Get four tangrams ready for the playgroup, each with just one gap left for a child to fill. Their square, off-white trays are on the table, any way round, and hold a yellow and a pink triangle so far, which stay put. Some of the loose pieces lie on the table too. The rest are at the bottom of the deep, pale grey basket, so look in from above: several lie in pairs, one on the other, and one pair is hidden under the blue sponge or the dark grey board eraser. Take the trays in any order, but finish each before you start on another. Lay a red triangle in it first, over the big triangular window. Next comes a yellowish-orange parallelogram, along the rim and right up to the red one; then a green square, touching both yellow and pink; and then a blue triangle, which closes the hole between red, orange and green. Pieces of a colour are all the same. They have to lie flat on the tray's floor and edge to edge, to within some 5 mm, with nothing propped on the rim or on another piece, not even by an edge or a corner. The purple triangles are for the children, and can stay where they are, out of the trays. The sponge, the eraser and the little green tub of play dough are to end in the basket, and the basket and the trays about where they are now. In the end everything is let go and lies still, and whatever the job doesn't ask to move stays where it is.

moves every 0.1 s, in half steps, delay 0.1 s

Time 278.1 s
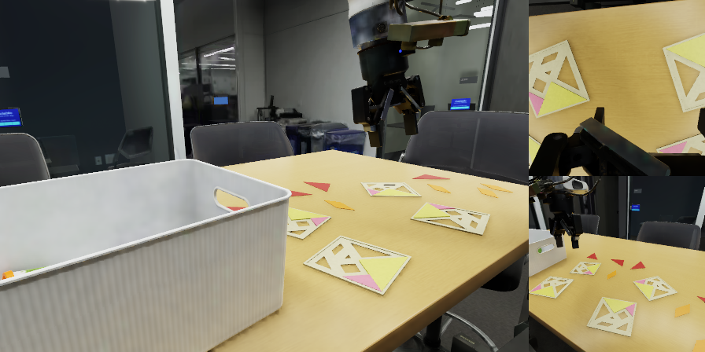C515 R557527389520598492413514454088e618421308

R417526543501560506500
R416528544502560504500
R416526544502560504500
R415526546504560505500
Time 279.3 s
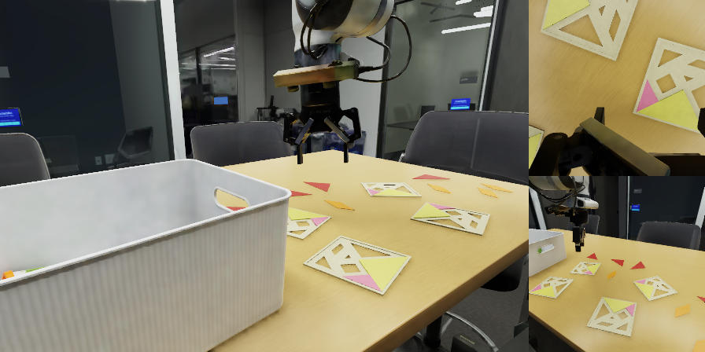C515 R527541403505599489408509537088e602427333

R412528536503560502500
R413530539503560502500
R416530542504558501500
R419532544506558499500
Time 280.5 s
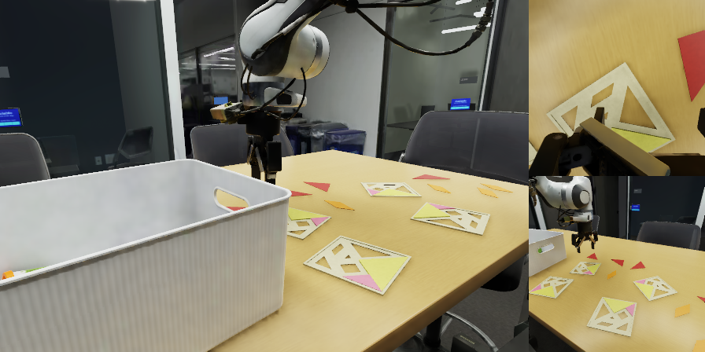C515 R496556416497600495469504595088e583443349

R427542550508558493500
R447528540506542495500
R452528537505538494500
R459524534505536494500
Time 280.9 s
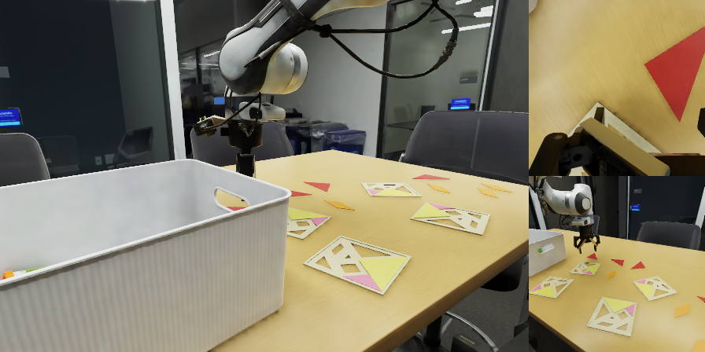C515 R487562420497600497493502600088e575451352

R460522533503536492500
R469514527502526494500
R473516522502516494500
R478514519502510497500
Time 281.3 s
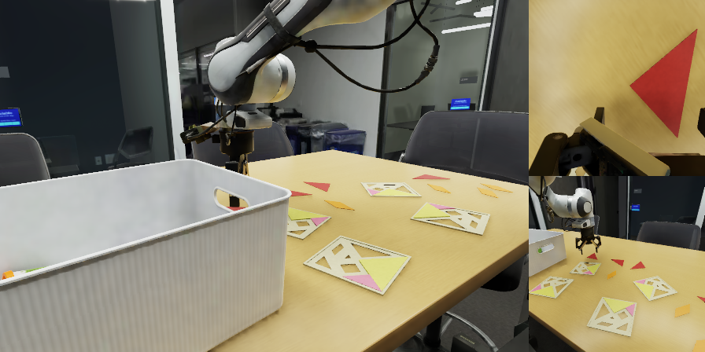C515 R483566423499600499508502600088e571457353

R482514517502506497500
R484512515502504497500
R484512515
R484510515
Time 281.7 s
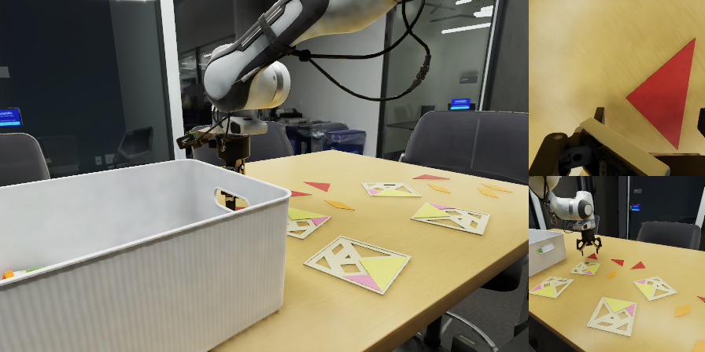C515 R481569424499600499510501600088e569460354

R485512514e474528495
R488506513e476524492
R488502509
R488496506
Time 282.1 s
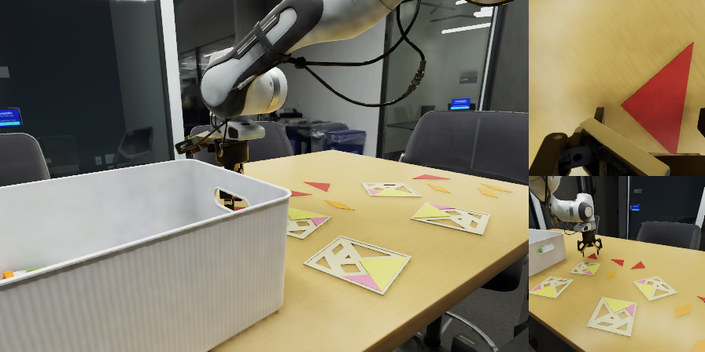C515 R480571425500600500510500599088e567462354

R491494506
R494492505
R494494505
R493496502
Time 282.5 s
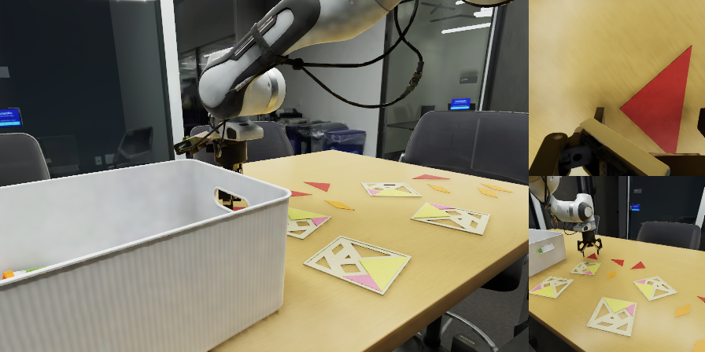C515 R480571426500600500511500599088e566463354

R494498501
hold
hold
hold
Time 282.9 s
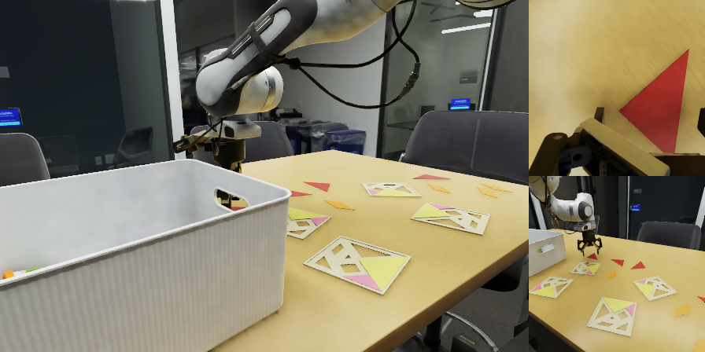C515 R479571426500600500511500599088e566464354

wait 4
R503504500
R503510500
R503510500
R503510500
R502506501
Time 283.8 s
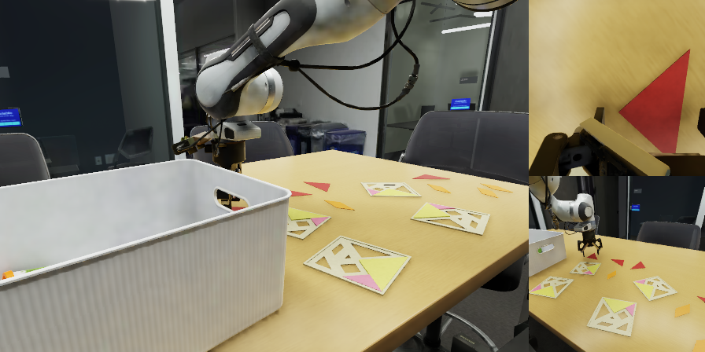C515 R479572426501600500511500599088e565464354

R502504501
hold
hold
hold
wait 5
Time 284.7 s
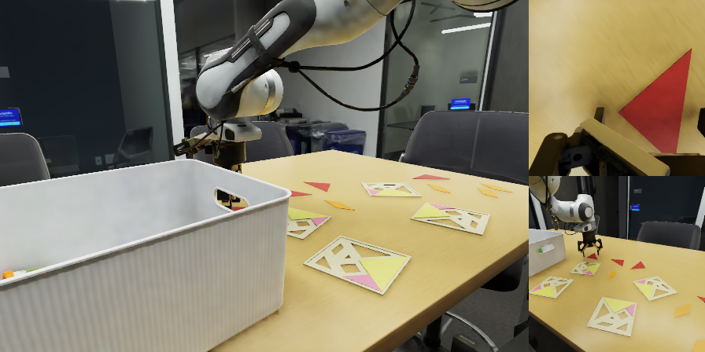C515 R479572426501600500511500599088e565465354

hold
hold
hold
R501500498500500500460
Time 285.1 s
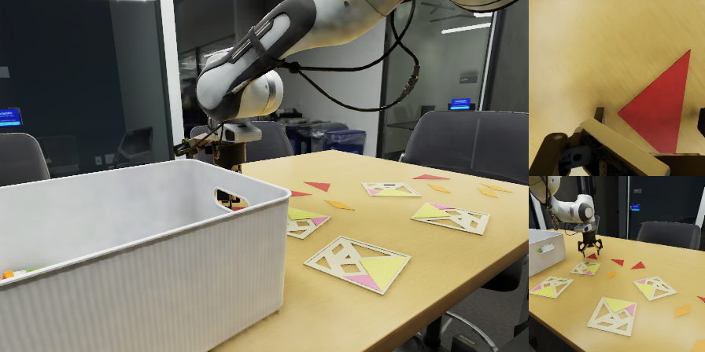C515 R479572426500600500511500599088e565465354

R501500498500500500460
R500498497500500500460
R500498497500500500460
R501498498498500499460
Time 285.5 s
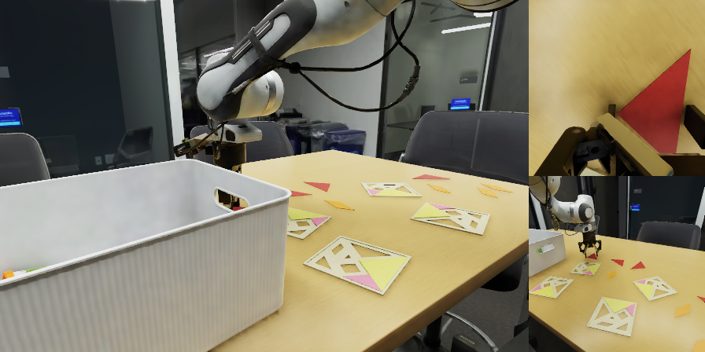C515 R479573426500600500511500599068e565465354

R501502498498500499460
R501502498498500499460
R501502498498500499460
R501502498
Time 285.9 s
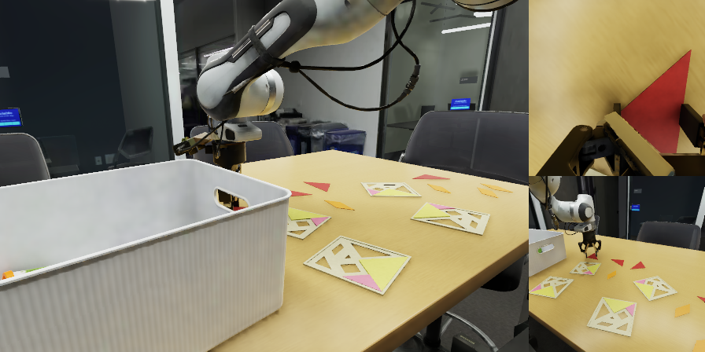C515 R479572426500600500511500599059e566464354

R503502500
R501502498
hold
hold
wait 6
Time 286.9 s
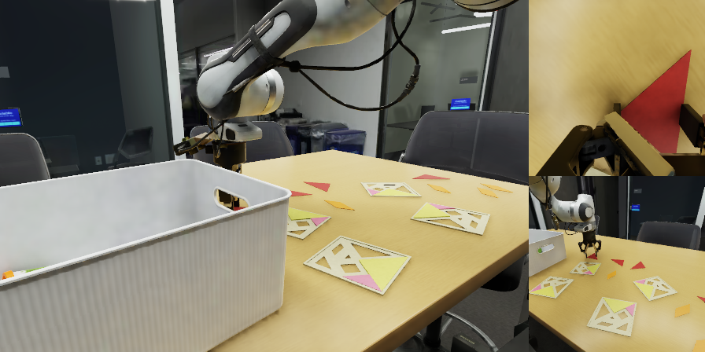C515 R479572426500600499511501599059e566464354

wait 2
R500494500
R503486500
R514474495502484501490
R522464491502470501490
R534458485502458501490
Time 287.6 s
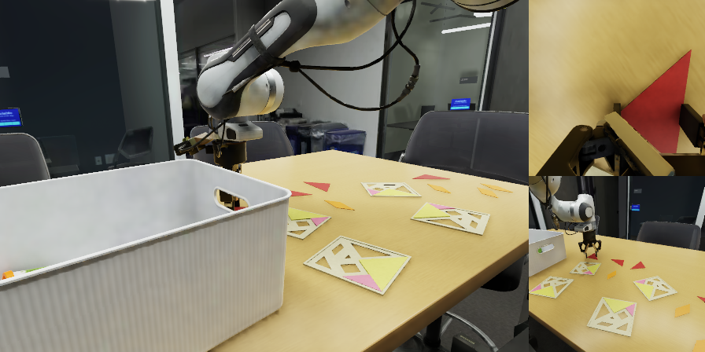C515 R479572426501600499510501600059e566464354

R546452479503452500490
R555450477503450500490
R559452475504448501490
R561456473506448502490
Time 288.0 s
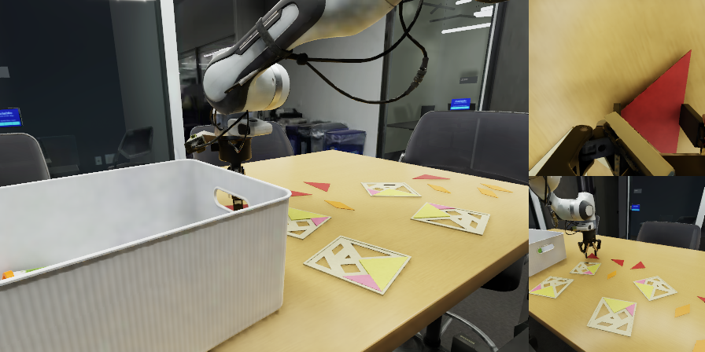C515 R484570424501600497484503599059e569460354

R562462472506448502490
R562466472508448503490
R562470472506448505490
R563474473506448505490
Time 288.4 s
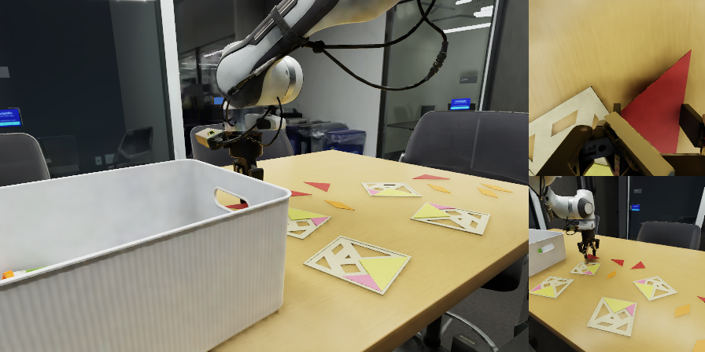C515 R490567421502600496459504591059e574454353

R565476474508448503490
R565480474508448503490
R562482474509448504490
R549482479509464504490
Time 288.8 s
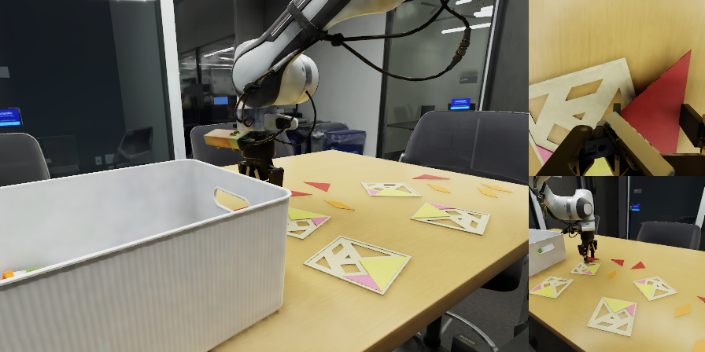C515 R497568418502600496437505577059e578448352

R545484481509466504490
R540486483508468503490
R539488485508468503490
R533486490508476503490
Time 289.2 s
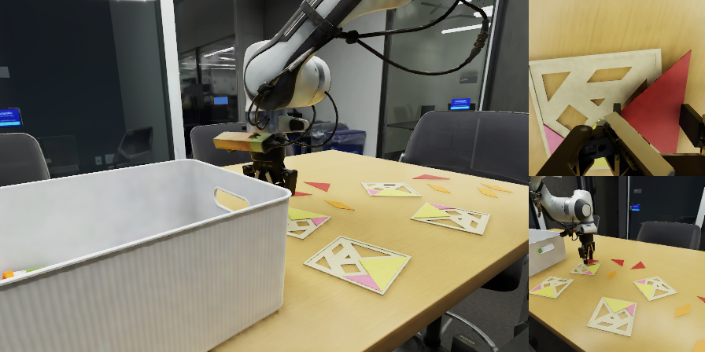C515 R502569415502600496424504565059e581445351

R528488493509486504490
R524490495509492504490
R521492496509496504490
R521494496509498502490
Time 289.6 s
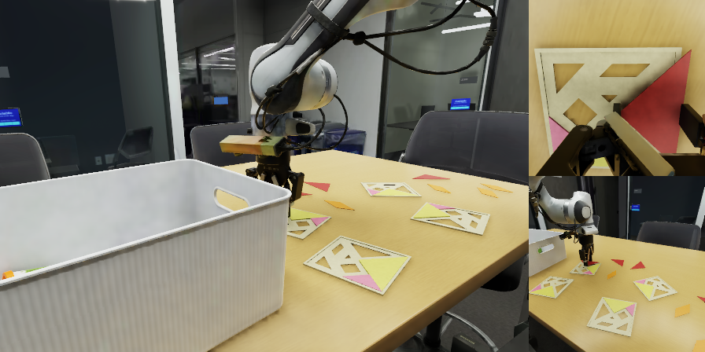C515 R504570414502600496420504559059e583444351

R524498495509498502490
R522496494509498502490
R521496496506500502490
R521496496506500502490
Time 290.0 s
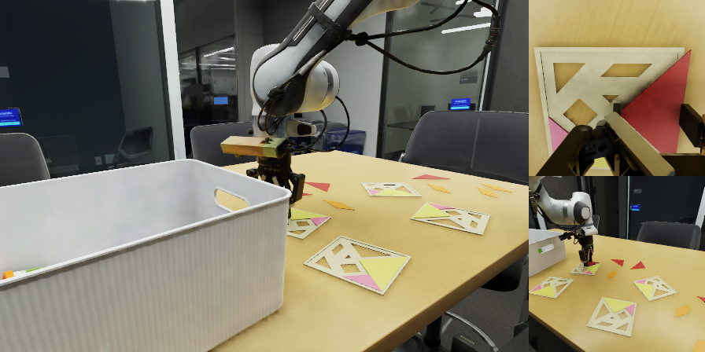C515 R505570414501600497419503559059e583444351

R521496496506500502490
R521496496506500502490
R521494496506500502490
R521494496
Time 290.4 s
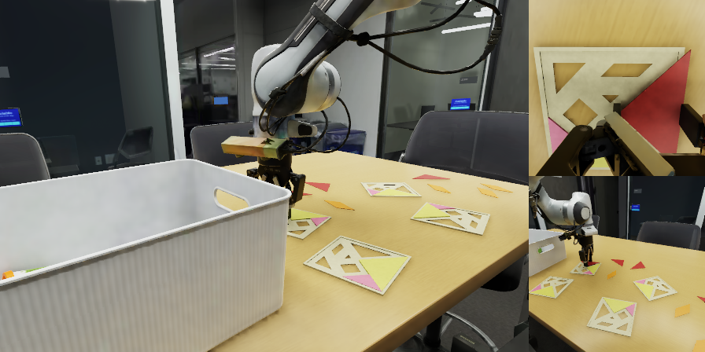C515 R505571414500600498419502559059e583443350

R518494496
R511494496
R502494497
R496494499
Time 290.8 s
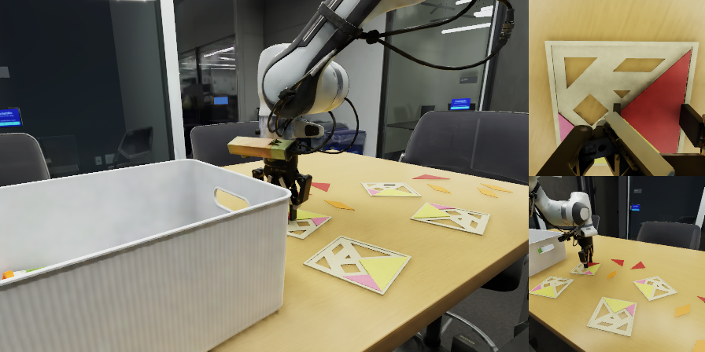C515 R508570414500600499419501558059e585442349

R493496502
R493498502
R493500502
R493502502
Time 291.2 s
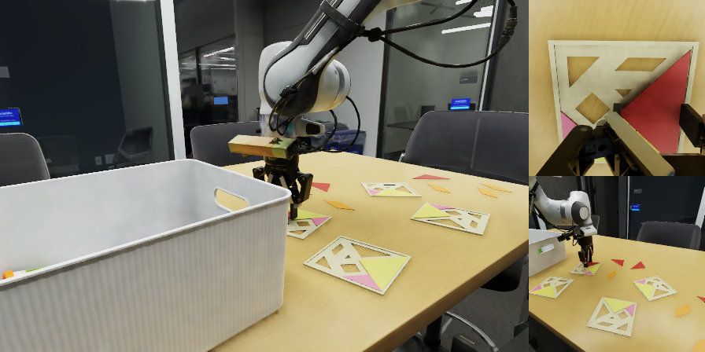C515 R508570414500600500419500558059e585441349

R494502501
R493502502
R493502502
R493502502
R495502504
R496502505
R498502503
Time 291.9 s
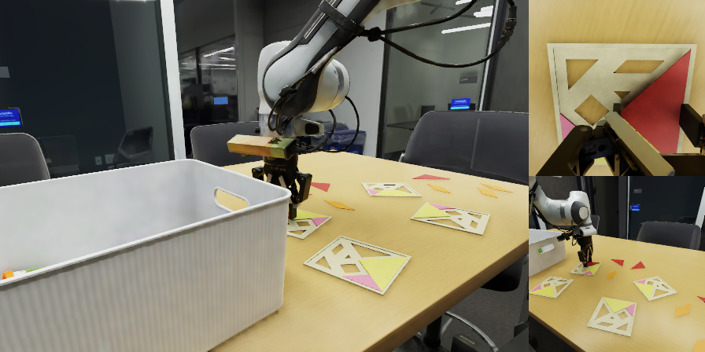C515 R508569413500600500419500559059e585441349

R499504504
R500504503
R500504503
R499506502
R499506502500498497490
R499504502
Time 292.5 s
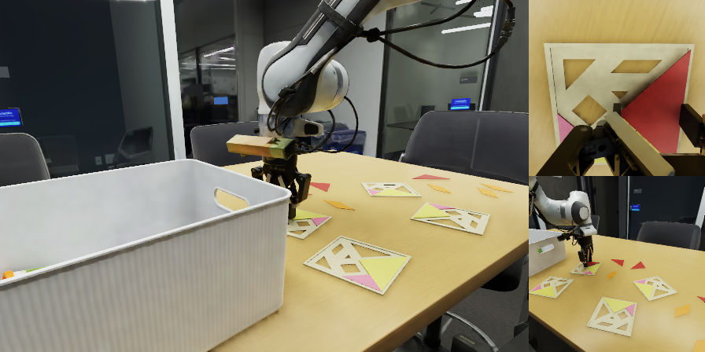C515 R507570414500600500419500559059e585442349

hold
hold
hold
R504498498
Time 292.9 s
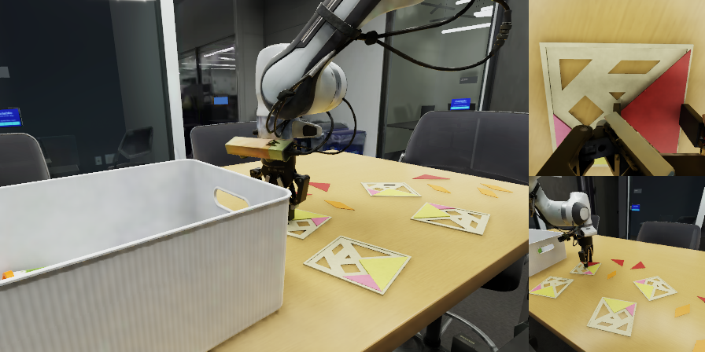C515 R507570414500600500419500558059e584442349

R504498498
R504498498
hold
hold
